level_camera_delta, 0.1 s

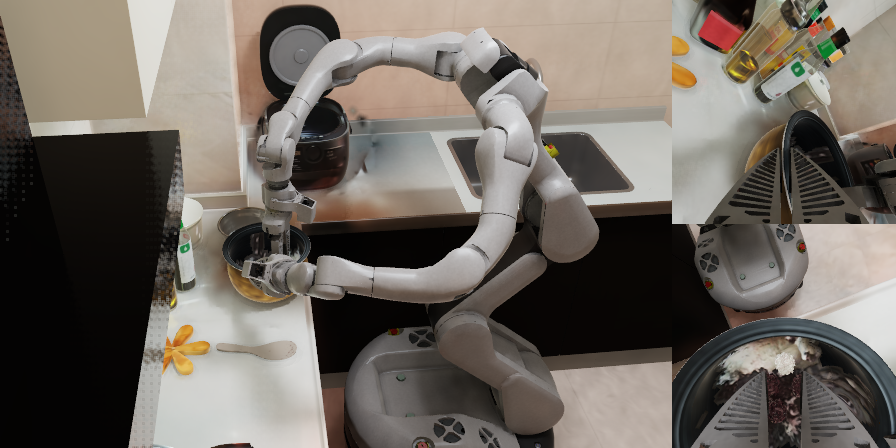R -146 1186 1560, -1 100 0, -26 -1 -97, 43. L -211 1146 1458, -49 49 72, 19 -74 64, 10. Camera 1281, 0 56 83, 100 0 0

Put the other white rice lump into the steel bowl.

R506516494500497499501 L500500500500500500495
